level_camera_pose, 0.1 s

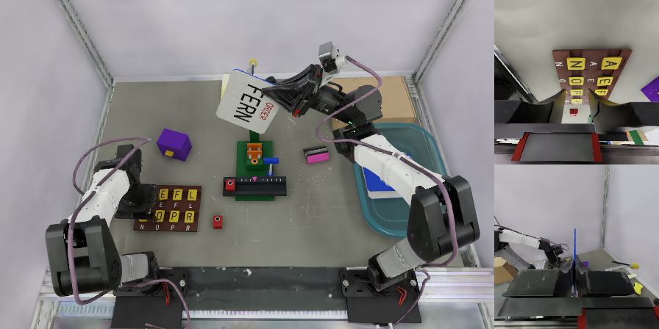R 26 559 504, -91 -34 24, 20 13 97, 4. L -306 904 363, -13 99 1, 3 -1 100, 48. Camera 959, -3 87 49, 100 4 0
R507640376409466524520513597004 L424726341487599501503499600048

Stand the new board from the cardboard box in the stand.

R504645375408467520514520597000
